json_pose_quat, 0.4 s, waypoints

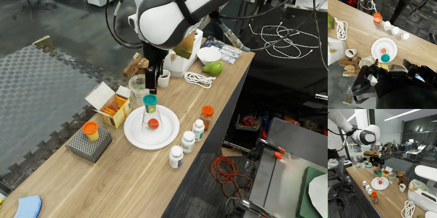R 582 1 253, 0 0 -100, -35 94 0, 83. Camera 295 430 723, 34 -56 -75, -86 -52 0
{"arm": {"position": [0.582, 0.001, 0.253], "rotation": [0.000, 0.176, -0.984, 0.001], "gripper": 0.083}}

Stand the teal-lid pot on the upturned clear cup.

{"arm": {"position": [0.580, 0.001, 0.254], "rotation": [0.001, 0.175, -0.985, 0.002]}}
